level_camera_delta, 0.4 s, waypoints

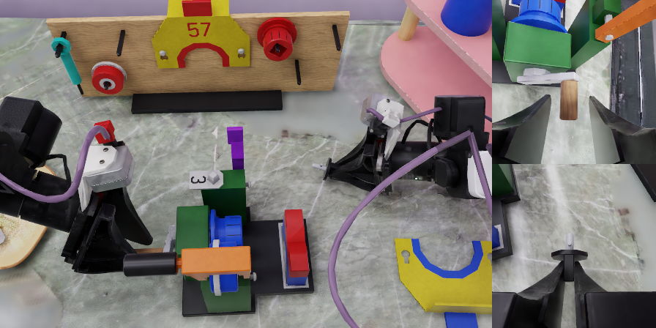R 141 657 378, -92 31 25, 26 0 96, 10. L -138 565 211, 88 45 -13, 4 -35 -94, 44. Camera 706, -1 86 51, 100 1 0

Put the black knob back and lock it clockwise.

R442420418512480490490 L500500500500500500501
